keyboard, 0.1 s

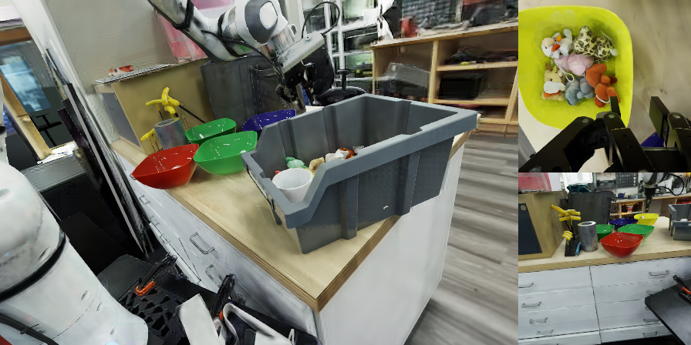R 101 198 776, 31 93 18, -90 35 -26, 34. Camera 351, -10 46 88, 98 22 0

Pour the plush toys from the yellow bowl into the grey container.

> f2 x1
